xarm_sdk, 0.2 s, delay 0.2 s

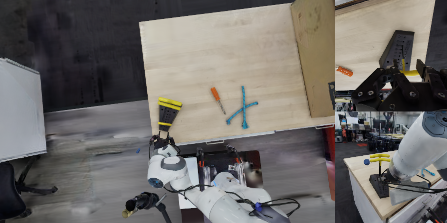R 370 366 120, 57 -14 -81, 24 97 0, 44. Camera 416 339 1271, 7 -1 -100, -9 -100 0
arm.set_servo_cartesian([370.3, 365.6, 119.8, 179.8, 36.1, 166.0])
arm.set_gripper_position(426)

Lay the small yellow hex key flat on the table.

arm.set_servo_cartesian([395.2, 362.2, 100.7, 179.8, 36.0, 166.0])
arm.set_gripper_position(429)
